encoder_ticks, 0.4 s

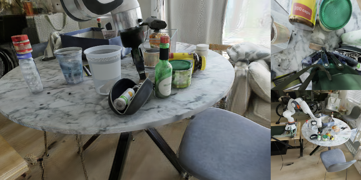R joints -39 33 9 -117 -22 159 -144, 550 -324 28, 13 -15 -98, -76 -65 0, 0. Camera 98 -650 262, 69 56 -46, 60 -80 -6
1599,2420,2147,717,1802,3861,409,0

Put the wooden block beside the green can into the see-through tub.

1601,2409,2158,745,1830,3797,432,0
